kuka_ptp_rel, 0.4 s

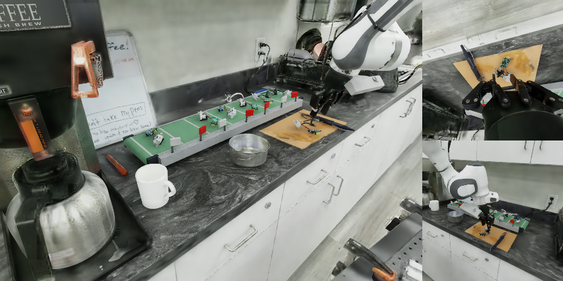R joints -26 4 15 -142 9 163 -18, 535 -111 81, 29 -1 -96, 7 100 1, 46. Camera 46 625 425, 75 -45 -49, -52 -86 -1

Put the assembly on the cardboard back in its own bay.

PTP_REL {A1 0.41, A2 -0.12, A3 0.16, A4 -0.52, A5 -0.80, A6 0.59, A7 1.67}
GRIP(46.1)
